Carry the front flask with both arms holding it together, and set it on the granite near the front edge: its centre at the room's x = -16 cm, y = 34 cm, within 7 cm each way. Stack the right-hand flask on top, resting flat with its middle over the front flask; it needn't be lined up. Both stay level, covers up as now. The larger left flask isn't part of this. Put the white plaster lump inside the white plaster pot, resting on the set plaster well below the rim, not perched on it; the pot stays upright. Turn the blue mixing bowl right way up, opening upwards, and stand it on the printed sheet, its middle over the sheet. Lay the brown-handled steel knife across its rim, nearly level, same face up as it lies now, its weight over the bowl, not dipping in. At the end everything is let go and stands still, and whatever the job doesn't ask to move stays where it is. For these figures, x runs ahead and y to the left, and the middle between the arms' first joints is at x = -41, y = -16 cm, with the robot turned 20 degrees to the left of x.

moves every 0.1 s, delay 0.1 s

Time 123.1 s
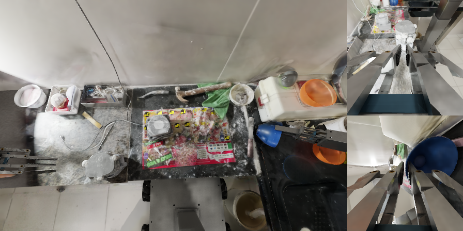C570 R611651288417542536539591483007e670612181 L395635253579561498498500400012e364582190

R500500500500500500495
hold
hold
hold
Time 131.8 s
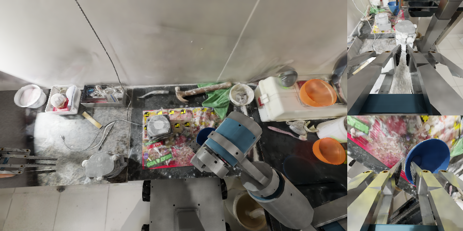C570 R530656264515598515564479574022e581593217 L395635253579561498498500400012e364582190

hold
R498490499
R497480497
R503471498
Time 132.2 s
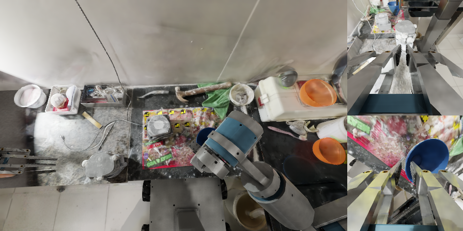C570 R530654264515598515564479574022e580592217 L395635253579561498498500400012e364582190

R510466500
R530477505500511502507
R548490509499522504507e525513504
R556497511498527505508e530517502
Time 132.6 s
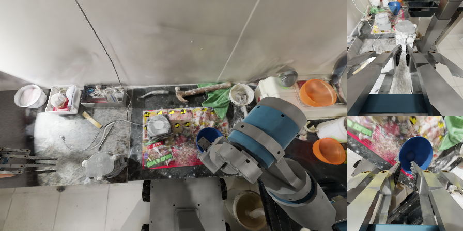C570 R538641264514598514571481567026e584590221 L395635253579561498498500400012e364582190

R557500511498529506505
R558500511498529506507
R559500511498529505506
R558500511498529505508
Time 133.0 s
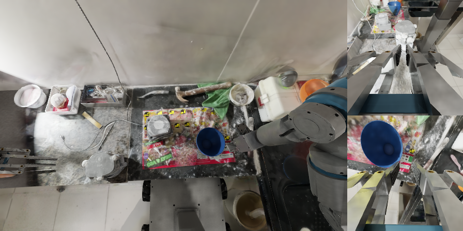C570 R559641269510599506593489536033e597595222 L395635253579561498498500400012e364582190

R558500511499529506506
R551506510499525505507
R543512508498522504505
R528523505499514503500e511514489
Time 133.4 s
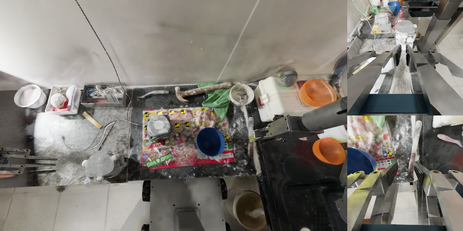C570 R585642274503600501599497490041e612600222 L395635253579561498498500400012e364582190

R516532503500507501500e504518485
R508532501500504500500
R502528500
R500516499
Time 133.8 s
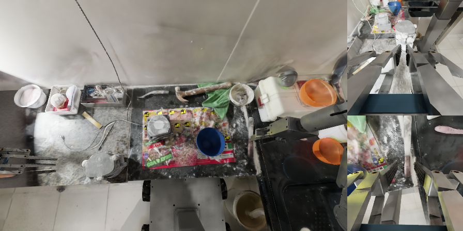C570 R590654276501600500598499480043e615606218 L395635253579561498498500400012e364582190

R500504499
hold
hold
R502507501
R503514502
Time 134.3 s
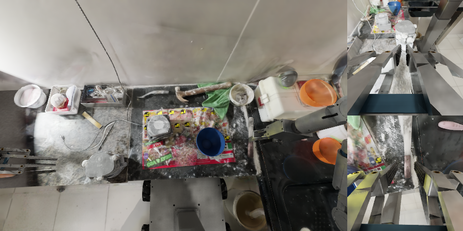C570 R590658275501600500598499480043e615608216 L395635253579561498498500400012e364582190

R504518502
R504520501500499500500
R503519500
R502517500
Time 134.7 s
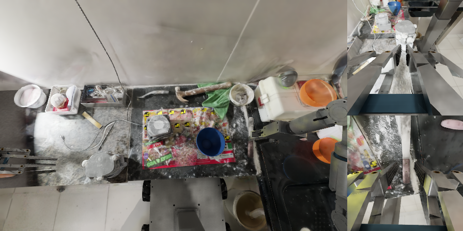C570 R592665276501600500598499479043e616610214 L395635253579561498498500400012e364582190

R501513500499499500491
R500510500499499500491
R500505500500500500476
R500501500500500500482
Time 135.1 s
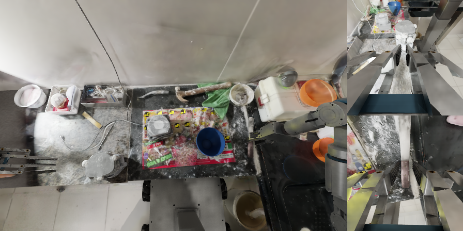C570 R592670276501600499598499480030e616611212 L395635253579561498498500400012e364582190

R500500500500500500474
R500500500500500500477
R500500500500500500477
R500500500500500500477
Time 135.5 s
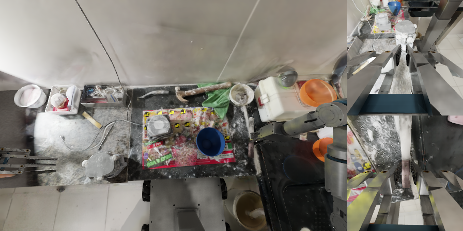C570 R592670276501600499598499480024e616611212 L395635253579561498498500400012e364582190

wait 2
R500485500
R500471500
R500458501
R499450500
R491453500
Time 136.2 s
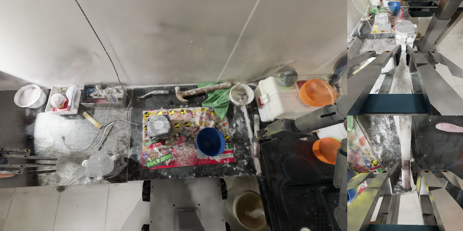C570 R593657276502600499598498480024e616607217 L395635253579561498498500400012e364582190

R484460499
R467476496
R454489494
R446497492
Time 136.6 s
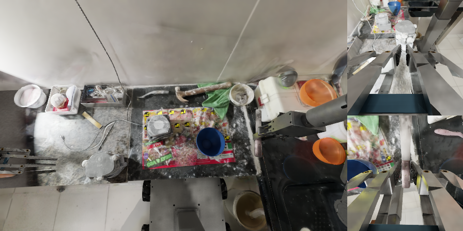C570 R583643275501600499598499480024e609599222 L395635253579561498498500400012e364582190

R444501492
R442501492
R442501492
R445501492
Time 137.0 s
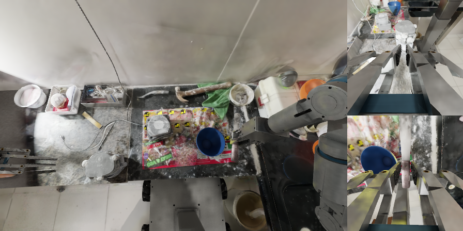C570 R559643271501600499598498480024e593596220 L395635253579561498498500400012e364582190

R448501493
R462503495
R475506496
R488504498
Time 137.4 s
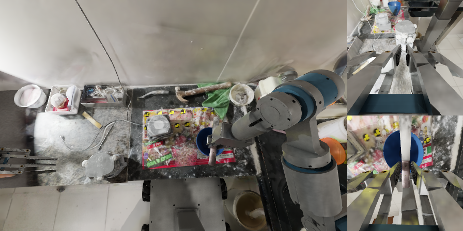C570 R539644268501600499598499481024e581592218 L395635253579561498498500400012e364582190

R497501499
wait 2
R500502500
R500505501
R500507501
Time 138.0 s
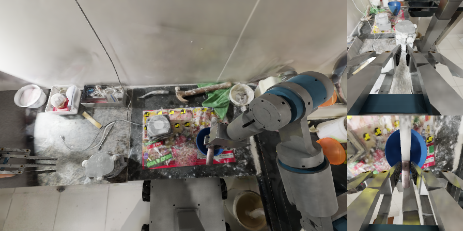C570 R538645268501600499598498480024e580591217 L395635253579561498498500400012e364582190

R500508500
R500507500
R500506500
R500504500500500500514
